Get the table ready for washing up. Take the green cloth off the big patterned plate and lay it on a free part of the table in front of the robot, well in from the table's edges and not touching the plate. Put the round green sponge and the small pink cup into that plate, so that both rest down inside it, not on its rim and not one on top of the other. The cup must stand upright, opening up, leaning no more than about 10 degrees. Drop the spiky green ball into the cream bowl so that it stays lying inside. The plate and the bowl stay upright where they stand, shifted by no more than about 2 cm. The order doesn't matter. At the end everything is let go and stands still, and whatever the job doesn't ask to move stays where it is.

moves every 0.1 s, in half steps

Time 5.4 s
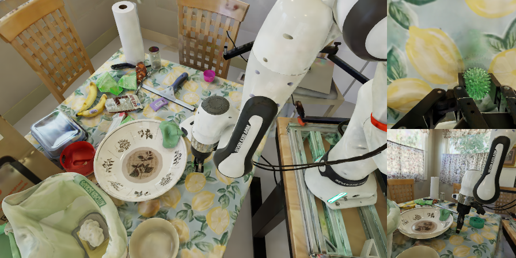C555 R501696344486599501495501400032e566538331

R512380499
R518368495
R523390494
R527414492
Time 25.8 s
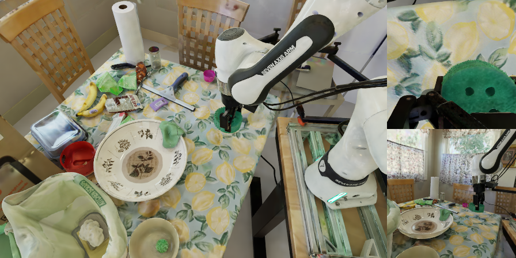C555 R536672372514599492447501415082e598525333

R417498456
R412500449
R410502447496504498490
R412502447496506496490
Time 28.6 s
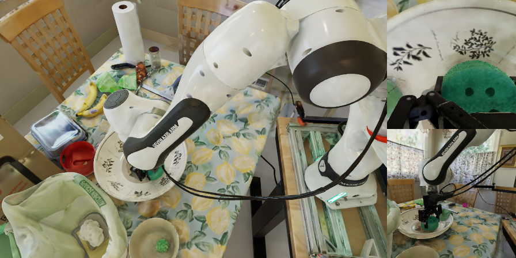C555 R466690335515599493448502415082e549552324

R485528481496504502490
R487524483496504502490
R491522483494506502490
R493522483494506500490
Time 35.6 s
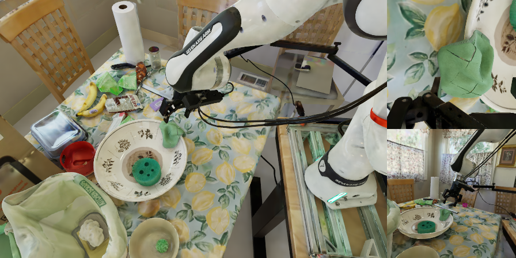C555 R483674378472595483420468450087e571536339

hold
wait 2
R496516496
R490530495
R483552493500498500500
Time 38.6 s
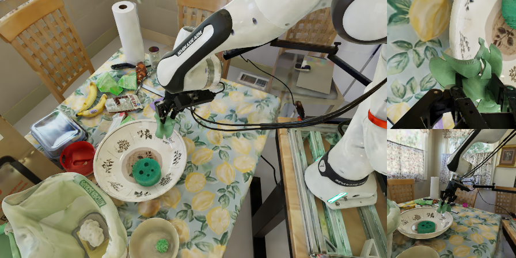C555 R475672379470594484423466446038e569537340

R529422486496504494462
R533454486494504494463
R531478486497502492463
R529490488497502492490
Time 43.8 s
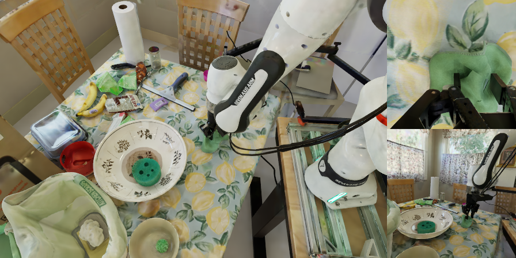C555 R521690372500600500416500445043e577532336

R502502500500500500540
R502500498500500500535
R500498498500500500526
R500476498500500500517
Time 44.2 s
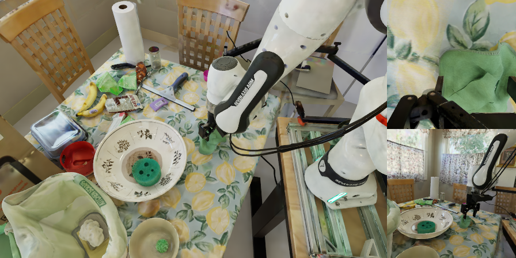C555 R521690372500600500416500445084e577532336

R500456498500500500507
R500414498
R504380494
R509380491
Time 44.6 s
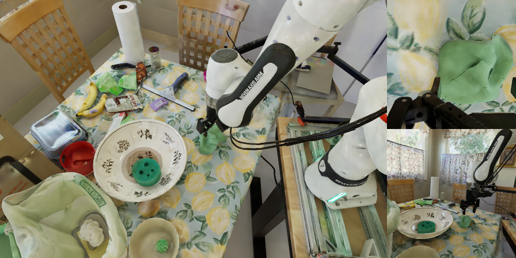C555 R519682373499600501417500444088e583529335

R513394487
R517430487
R521462486
R521482488498504494500
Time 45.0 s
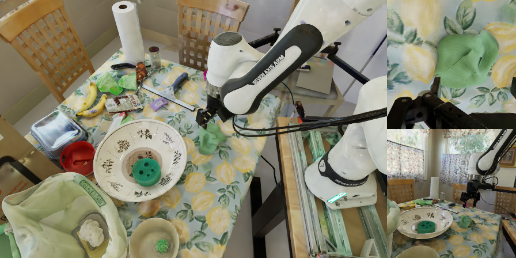C555 R519672373497600500417498444088e594526333

R521490490500504494500
R519492491500504494500
R517490493500504494500
R513490493
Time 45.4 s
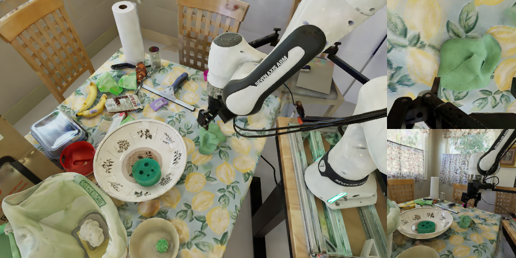C555 R521672372500600501417500445088e595525332

R508490495
R504494496
hold
hold
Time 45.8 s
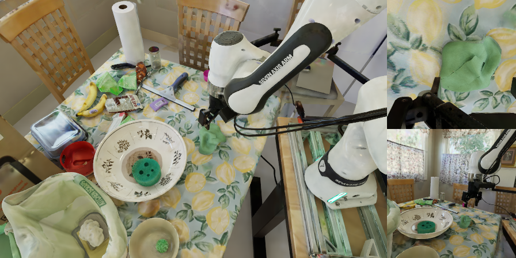C555 R521671372500600500416500445088e597525332

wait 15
R496500502
R496498504
R496498504
R496500502
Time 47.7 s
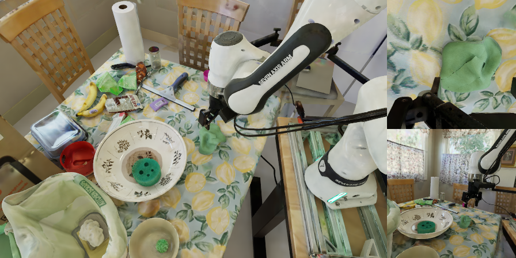C555 R521671372500600500416501445088e596525332

R498500502
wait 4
R487500519498500500500
R475500540
R459502561494500498500
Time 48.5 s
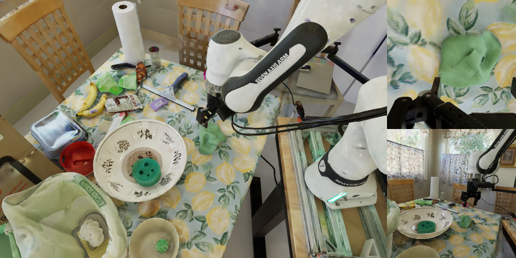C555 R519670374500600501416500446088e594526333

R452506577492500495500
R448508582490500493500
R459508565490500495500
R457510563490498495500
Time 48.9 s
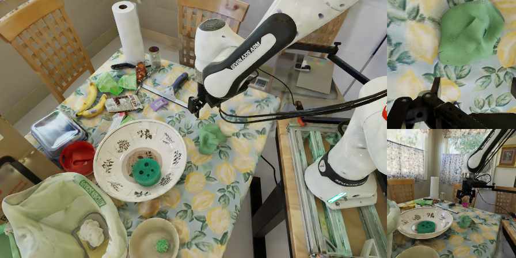C555 R512670386501600499416501446088e585529336

R455508565490498495500
R450506572490500495500
R459506559490500495500
R457506561490500495500
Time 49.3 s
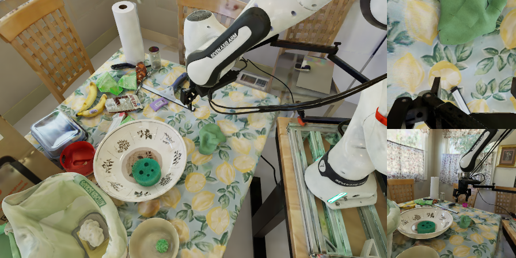C555 R506671395503600497416501446088e577533339

R453508565488498495500
R446506572488498497500
R453506559490500497500
R453508563490500497500
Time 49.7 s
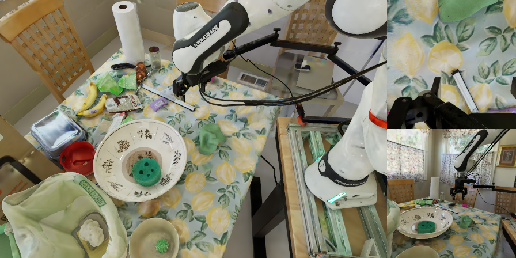C555 R500671405506600495416502447088e570538344

R451508564488500497500
R446508572486498497500
R455508559488498499500
R459512565488498499500
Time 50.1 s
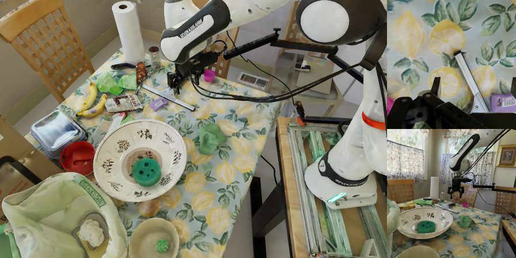C555 R494671416508599493415503447088e563545349

R463514569488500499500
R464514579488500499500
R469512564488500501500
R483516567488498501500
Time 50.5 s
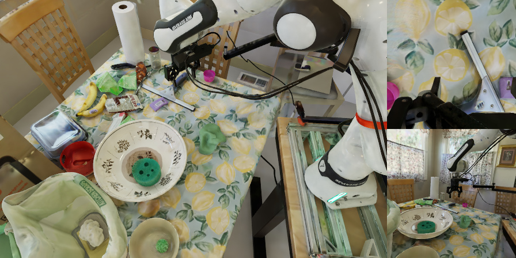C555 R492672427510599491415504447088e559552355

R493518570488498501500
R502518580488498501500
R499514562490498503500
R511518561490498503500
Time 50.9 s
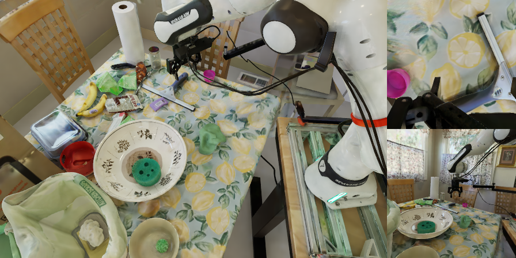C555 R494675439511599490415504447088e557559362

R522520558490498505500
R534520561490498505500
R526516548492500505500
R535516545492500505500
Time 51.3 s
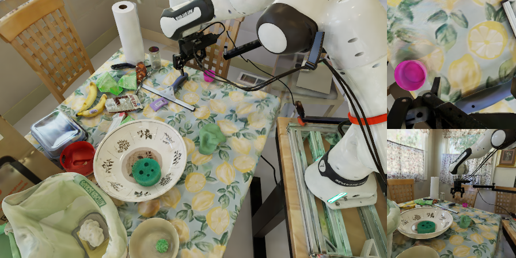C555 R500678448511599489415504447088e558563367

R543516541492498505500
R553518546492498505500
R541514535492498505500
R541514535494498506500
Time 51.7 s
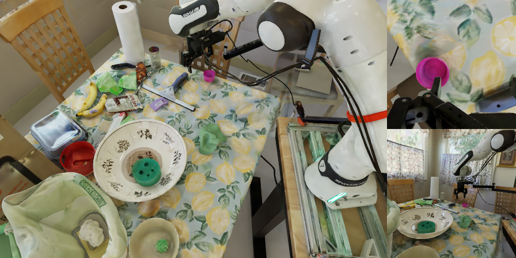C555 R508680455512599488415503447088e559565371

R538512531494498506500
R534512529494498506500
R532510528496498506500
R526510524496500506500
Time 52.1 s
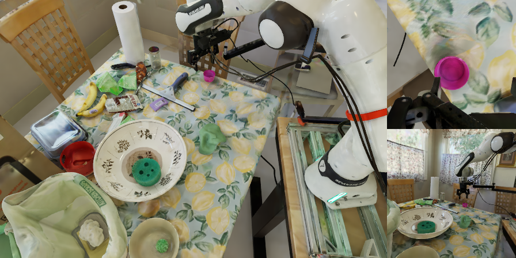C555 R515682460512598487415503447088e561566374

R519508519496500506500
R511508515496498506500
R507506513496498506500
R507506513496498506500
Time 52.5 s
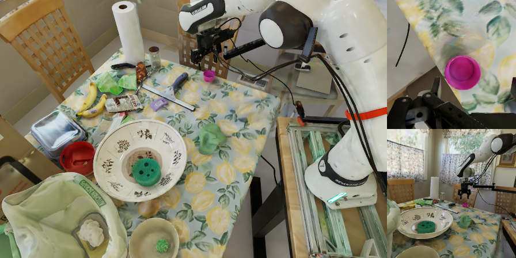C555 R518683463512598487415503447088e562567376

R507506513496498506500
R509504513496500506500
R507504511496500506500
R504502506496500506500
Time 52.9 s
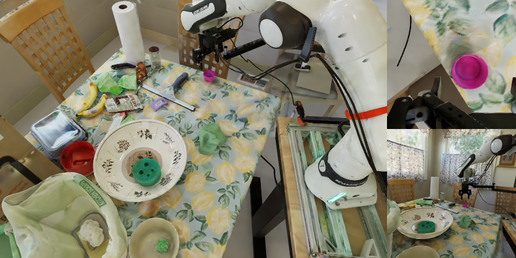C555 R520683464512598487415503447088e563568376

R498502502496498506500
R496500500496498506500
R494500500496498506500
R494500498496498506500
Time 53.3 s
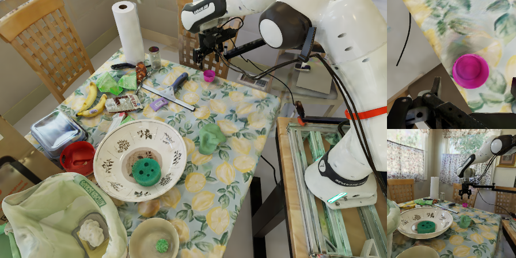C555 R520684465511598487415502447088e563568377

hold
hold
hold
hold
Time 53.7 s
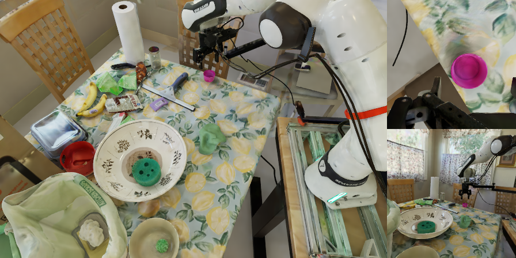C555 R520684465509598485416500446088e563568377

hold
hold
hold
R502520498
R504540496
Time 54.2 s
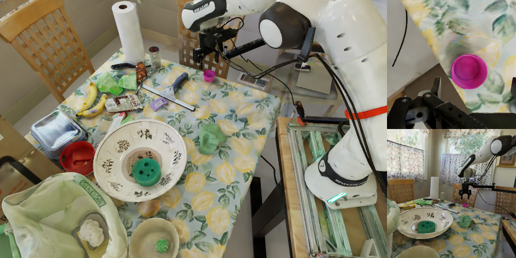C555 R520684464510598485416500446088e563569377

R506568494
R506588496
R504584500
R502574502506500502500
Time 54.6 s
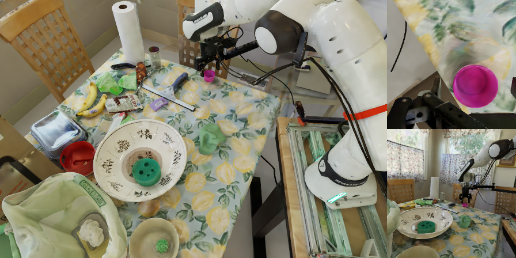C555 R522695463511598483416500446088e562573379

R496546506506500504500
R494522506506500504500
R491506507506500504500
R489500507506500504500
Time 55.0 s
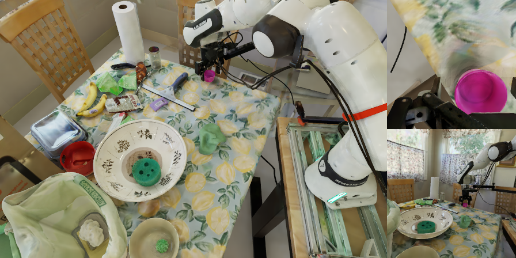C555 R523700462512598483416501446088e561576379

R491500507506502504460
R491500507504502504460
R494502504504502504460
R498502500502502504460
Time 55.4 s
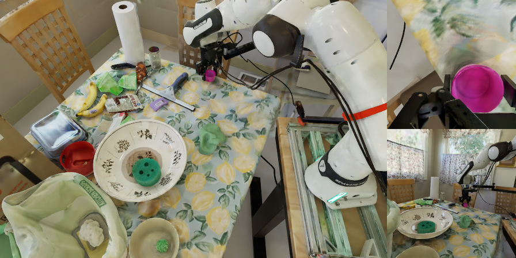C555 R521700464510598485416500446061e561576380

R500500498502502502460
R502500496500500500460
R498480496500500500460
R494458498500500500460
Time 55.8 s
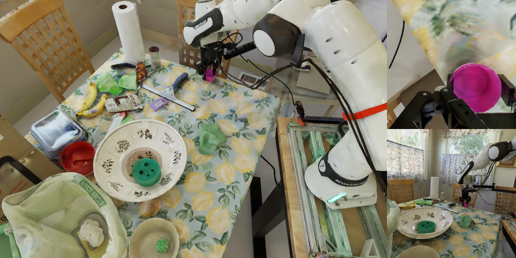C555 R521699464509599485416500446058e562575380

R488418499
R484384501
R486386495
R493402489496500494490
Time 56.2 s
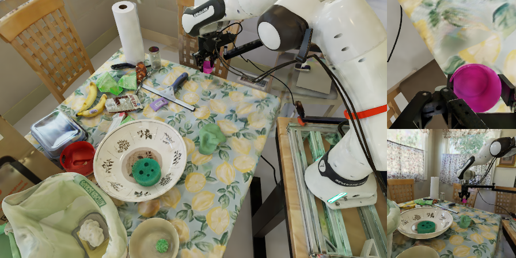C555 R517688466506599487416498446058e563570378

R503438488497500492490
R511470489497500490490
R517488489497502488490
R517494489497502488490
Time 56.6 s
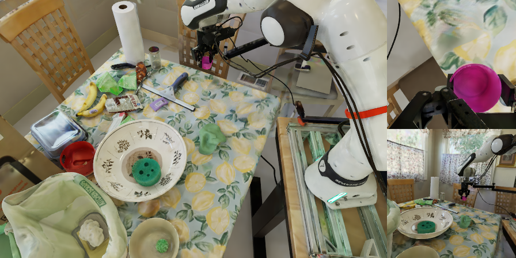C555 R516682466504599487416496446058e564567377

R517494491497502488490
R517494491497500488490
R512492495499500490490
R506492498500500494490
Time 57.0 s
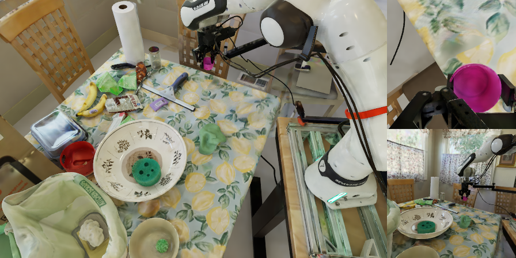C555 R518682464508599485416499446058e563567377

R502494502
R500496504
R500498504
hold
